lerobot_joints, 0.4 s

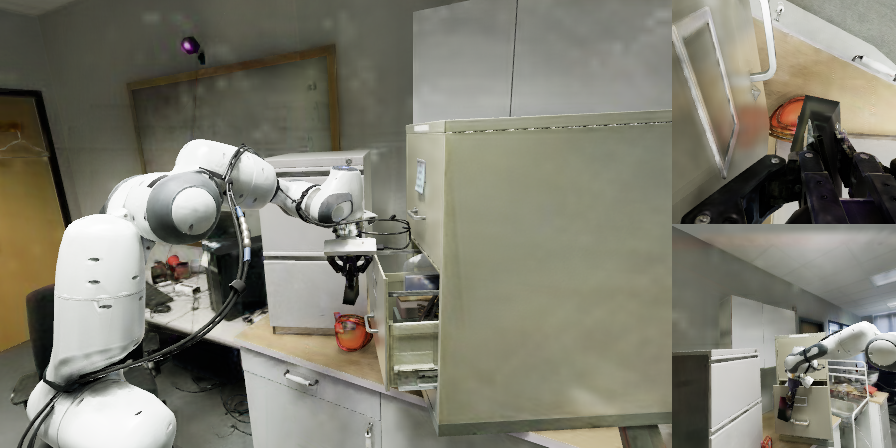R joints 5 12 -12 -101 11 123 -38, 668 -39 335, 20 11 -97, -45 89 1, 18. Camera -177 -554 752, 81 53 -24, 54 -84 -5
{"j1.pos": 5.2, "j2.pos": 11.9, "j3.pos": -11.7, "j4.pos": -100.7, "j5.pos": 11.1, "j6.pos": 123.3, "j7.pos": -37.9, "grip.pos": 21}

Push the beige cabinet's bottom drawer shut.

{"j1.pos": 6.0, "j2.pos": 10.1, "j3.pos": -11.7, "j4.pos": -103.6, "j5.pos": 10.7, "j6.pos": 125.4, "j7.pos": -36.2, "grip.pos": 0}
